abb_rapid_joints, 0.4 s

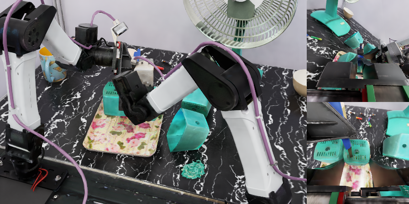R joints 65 119 68 18 49 26, 319 93 72, 92 17 -35, 19 -98 0, 82. L joints -5 104 47 42 69 -17, 364 114 147, 27 -96 -9, -82 -28 51, 11. Camera -475 -183 714, 76 23 -61, 30 -95 0
T_ROB_R: MoveAbsJ [65.1,118.6,67.5,18.4,49.4,26.1], vmax, fine, tool0;
T_ROB_R: g_MoveTo 82.3;
T_ROB_L: MoveAbsJ [-5.1,103.5,46.8,42.1,68.9,-17.3], vmax, fine, tool0;
T_ROB_L: g_MoveTo 10.8;

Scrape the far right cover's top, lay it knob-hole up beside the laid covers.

T_ROB_R: g_MoveTo 41.5;
T_ROB_L: MoveAbsJ [-2.7,110.3,51.2,47.1,65.8,-18.9], vmax, fine, tool0;
T_ROB_L: g_MoveTo 0.0;
